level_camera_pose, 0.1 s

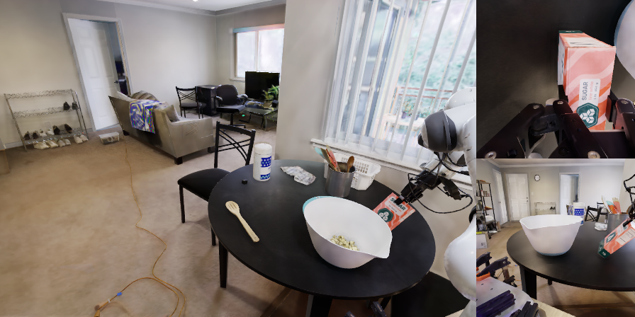R 687 567 809, -62 78 -6, -70 -60 -39, 38. Camera 706, 0 41 91, 100 -1 0
R672642452438578494430440461038

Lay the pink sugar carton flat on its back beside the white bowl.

R671641447427569499432428484001
